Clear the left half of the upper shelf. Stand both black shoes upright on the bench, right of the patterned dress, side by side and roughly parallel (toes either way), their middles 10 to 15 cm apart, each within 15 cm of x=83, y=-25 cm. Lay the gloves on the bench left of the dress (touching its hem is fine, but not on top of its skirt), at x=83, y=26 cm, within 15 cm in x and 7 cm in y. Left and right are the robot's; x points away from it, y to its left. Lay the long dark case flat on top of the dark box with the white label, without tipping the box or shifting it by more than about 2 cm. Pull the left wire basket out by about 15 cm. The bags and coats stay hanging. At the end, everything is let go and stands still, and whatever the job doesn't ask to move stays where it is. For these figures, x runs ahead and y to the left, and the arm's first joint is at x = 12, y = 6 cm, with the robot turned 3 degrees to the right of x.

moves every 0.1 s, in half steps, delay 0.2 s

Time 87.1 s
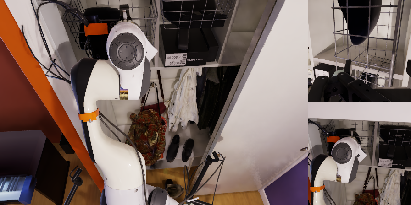C551 R478597411489539592496408538086e485676292

R494516501496492499500
R495512509496490499500
R494506508498490499500
R495502503498492499500
R494498501
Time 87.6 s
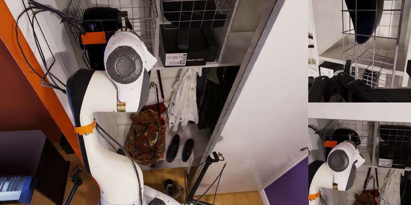C551 R477599406489539592496408538086e483677285

R496496499
R496496499
R498496499
R498496499
R500496500
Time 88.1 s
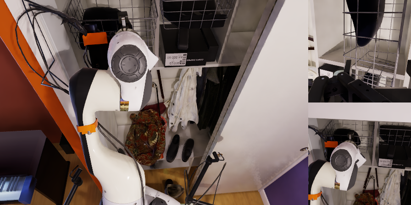C551 R477599406486539591494408539086e484677286

hold
hold
hold
hold
hold
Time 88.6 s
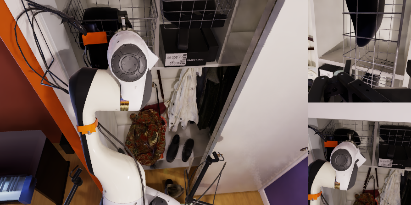C551 R477598406486539591494408539086e484677286

hold
hold
hold
hold
hold
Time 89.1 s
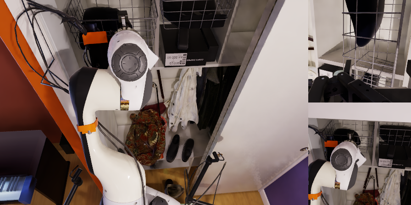C551 R477598406486539591494408539086e484677286

hold
hold
hold
hold
hold
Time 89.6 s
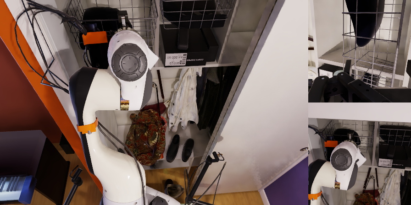C551 R477598406486539591494408539086e484677286

hold
hold
hold
hold
hold
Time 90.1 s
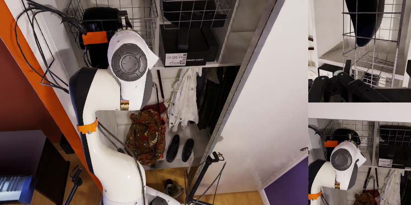C551 R477598406486539591494408539086e484677286

done
